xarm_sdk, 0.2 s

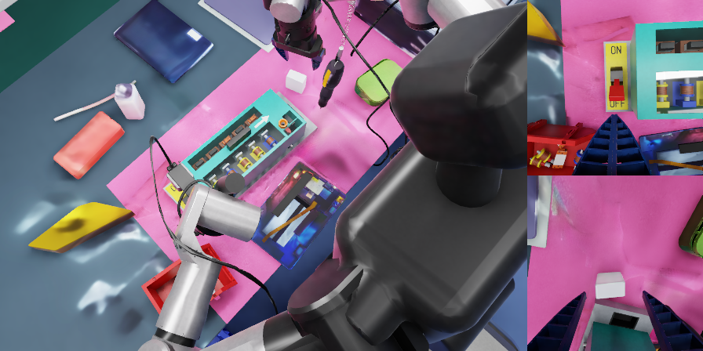R 458 -256 108, -6 -13 -99, -95 -30 10, 72. L 353 200 130, 37 -2 -93, -5 -100 0, 0. Camera 62 298 1150, 23 -24 -94, -73 -69 0
right.set_servo_cartesian([458.2, -255.5, 108.0, 174.1, -6.2, -72.0])
right.set_gripper_position(599)
left.set_servo_cartesian([353.5, 200.3, 129.9, -179.8, -21.8, -3.2])
left.set_gripper_position(0)

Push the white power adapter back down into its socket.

right.set_servo_cartesian([459.3, -257.9, 107.9, 174.1, -6.7, -72.5])
right.set_gripper_position(600)
left.set_servo_cartesian([353.4, 200.1, 129.9, -179.8, -21.8, -3.2])
